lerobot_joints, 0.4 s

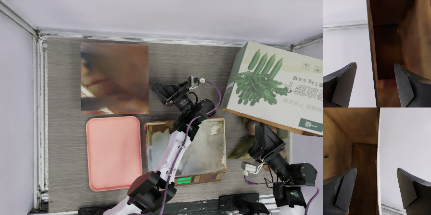R joints -11 66 30 16 -45 -116, 367 -275 201, 78 58 -24, 8 29 95, 70. L joints -40 147 112 9 -79 67, 525 99 122, 76 64 -9, -10 -3 -100, 66. Camera 455 204 852, -1 -17 -99, 0 -99 17
{"right_j1.pos": -11.3, "right_j2.pos": 66.4, "right_j3.pos": 30.1, "right_j4.pos": 15.7, "right_j5.pos": -45.4, "right_j6.pos": -115.5, "right_grip.pos": 79, "left_j1.pos": -40.0, "left_j2.pos": 146.7, "left_j3.pos": 111.5, "left_j4.pos": 9.2, "left_j5.pos": -78.5, "left_j6.pos": 66.7, "left_grip.pos": 75}

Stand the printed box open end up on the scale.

{"right_j1.pos": -11.1, "right_j2.pos": 67.1, "right_j3.pos": 30.8, "right_j4.pos": 15.8, "right_j5.pos": -45.2, "right_j6.pos": -115.4, "right_grip.pos": 79, "left_j1.pos": -39.6, "left_j2.pos": 146.1, "left_j3.pos": 111.3, "left_j4.pos": 9.6, "left_j5.pos": -78.1, "left_j6.pos": 66.9, "left_grip.pos": 76}
